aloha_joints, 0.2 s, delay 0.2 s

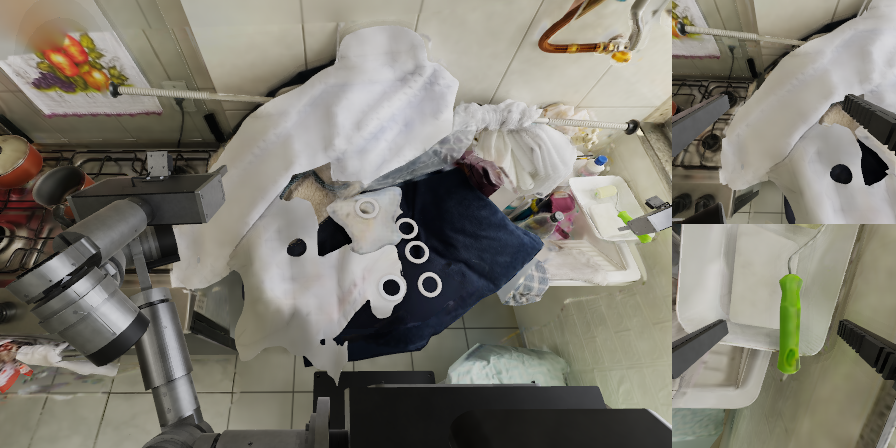R joints 15 42 -53 -50 112 47 -23, 521 -720 79, 31 -25 -92, 30 -89 35, 92. L joints -13 68 -64 -118 -65 143 -64, 417 401 454, 80 1 -60, 3 -100 3, 92. Camera 83 159 893, 47 0 -88, 0 -100 0
[-0.232, 1.186, -1.123, -2.059, -1.143, 2.495, -1.111, 1.00, 0.268, 0.736, -0.930, -0.866, 1.963, 0.828, -0.409, 1.00]

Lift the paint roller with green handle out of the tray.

[-0.232, 1.186, -1.123, -2.059, -1.143, 2.495, -1.111, 1.00, 0.243, 0.745, -0.922, -0.833, 1.976, 0.837, -0.416, 0.90]
